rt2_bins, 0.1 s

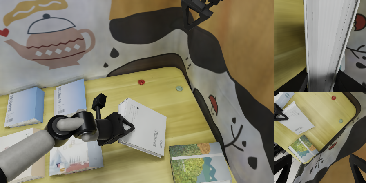R 479 -176 464, 17 17 -97, 70 -72 0, 89. L 401 13 133, 22 -74 -64, -10 -67 74, 27. Camera 31 66 791, 61 -13 -78, -21 -98 0

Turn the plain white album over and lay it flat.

0 128 128 128 128 128 128 1 127 131 125 125 127 135 194
